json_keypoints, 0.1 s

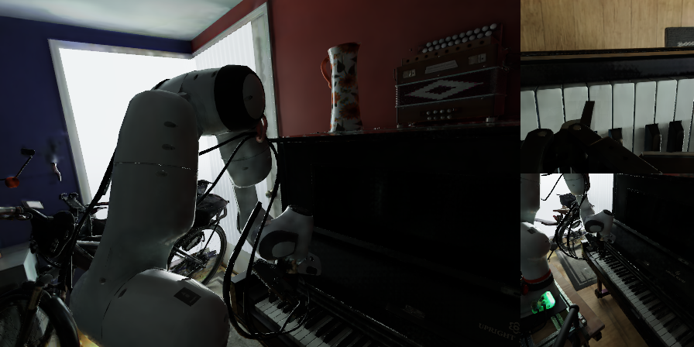R 422 136 37, -8 24 -97, 19 96 23, 88. Camera -103 -340 597, 71 68 -17, 68 -73 -10
{"arm": {"points": [430.9, 106.8, 153.3, 411.4, 84.4, 25.1, 431.7, 187.8, 49.6]}}

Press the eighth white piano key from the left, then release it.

{"arm": {"points": [430.6, 105.2, 152.6, 410.9, 82.9, 24.3, 431.3, 186.3, 48.8]}}
